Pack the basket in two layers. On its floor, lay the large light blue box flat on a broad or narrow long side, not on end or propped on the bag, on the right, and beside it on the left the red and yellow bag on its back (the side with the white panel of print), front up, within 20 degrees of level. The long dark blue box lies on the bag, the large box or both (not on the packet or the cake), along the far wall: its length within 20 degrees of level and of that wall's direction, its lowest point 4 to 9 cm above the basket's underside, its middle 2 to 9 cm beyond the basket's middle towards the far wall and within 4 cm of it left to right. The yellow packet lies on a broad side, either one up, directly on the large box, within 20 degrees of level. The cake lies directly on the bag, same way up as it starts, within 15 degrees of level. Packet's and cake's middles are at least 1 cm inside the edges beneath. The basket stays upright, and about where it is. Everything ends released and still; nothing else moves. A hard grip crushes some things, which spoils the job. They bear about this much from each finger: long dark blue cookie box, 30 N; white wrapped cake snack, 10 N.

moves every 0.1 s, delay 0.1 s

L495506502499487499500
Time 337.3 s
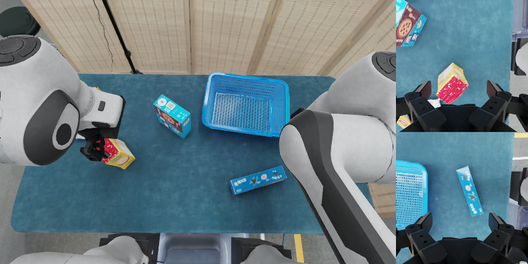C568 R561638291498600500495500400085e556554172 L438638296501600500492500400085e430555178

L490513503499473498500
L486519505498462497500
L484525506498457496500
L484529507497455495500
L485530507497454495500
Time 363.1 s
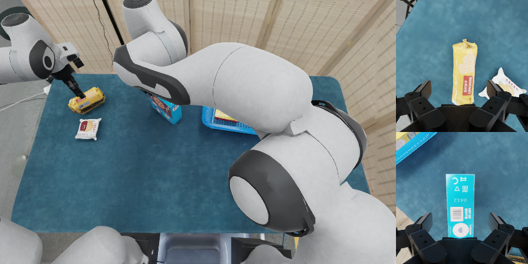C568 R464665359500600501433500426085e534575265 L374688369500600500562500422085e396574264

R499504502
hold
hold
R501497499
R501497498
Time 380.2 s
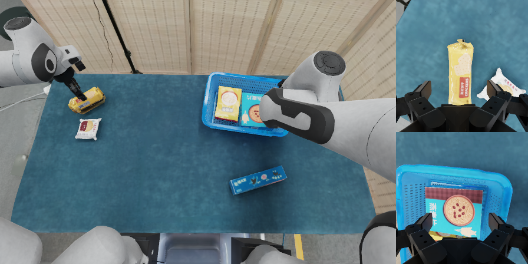C568 R575673343502598519497519402085e563551233 L376690368501600499560499420085e396575264

R565468510487479500500 L497529501
R559473511487480500500 L495530502
R555477513487480501500 L495530503
R545483513491486500500 L495527504500502503500
R537487512494491499500 L495525504500502503500
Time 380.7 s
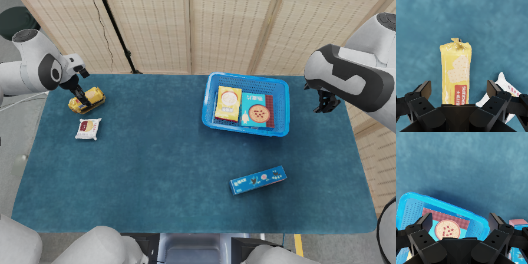C568 R599661344499600504521504402085e569552235 L376699367503600500561498421085e394577265

R523493509496495499500 L495517505500501504500
R511496505497497498500 L495511505500501504500
R505497503498498498500 L495506506500501504500
R503496501499498498500 L494504506500501504500
R502496501499498498500 L494504506500501504500
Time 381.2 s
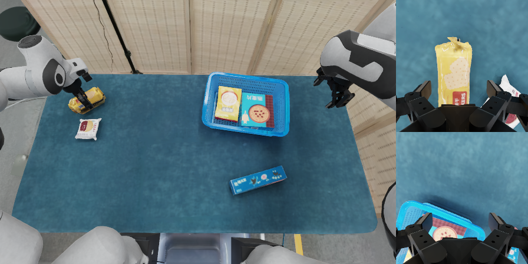C568 R606660346497600501526501403085e573554239 L377703366504600500560497420085e393580267

R502496501499498498500 L494504506500501504500
R502496501 L495503505500501503460
R500497501 L497502505500500502460
L498502504501499501460
L499502502500499500460
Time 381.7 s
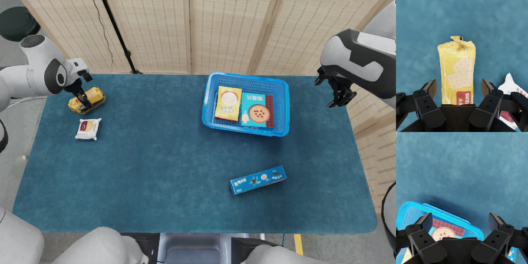C568 R607659346499600500527500404085e573554239 L376704367500600500559500419063e394580268

L499502501500499500460
L500501500500499500472
L500501499500499500481
L500501499500500500483
L500486499500500500483
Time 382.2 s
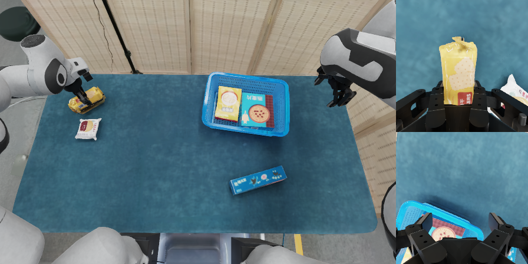C568 R607659346499600500528500404085e573554239 L375704368500600500560500420033e394580268

L500472499500500500483
L500449499
L502429497
L504436495
L506452492
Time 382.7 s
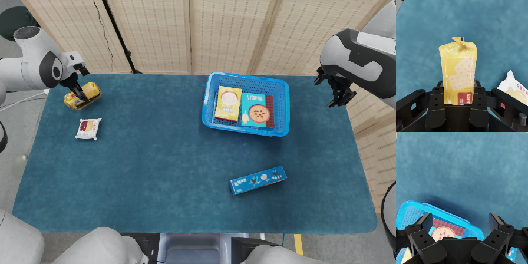C568 R607659346499600500528500404085e573554239 L374695370498600501560502420032e395578267

L507474490499501497490
L509489489499502495490
L510496489499502495490
L509496490499502495490
L507495491499501496490
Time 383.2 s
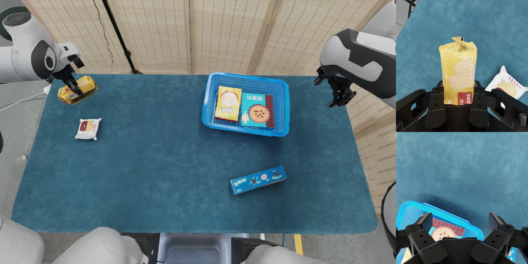C568 R607659346499600500528500404085e573554239 L374687370498600500560502420032e398573264

L504493493
L502492495
L501494497
L501496498
hold
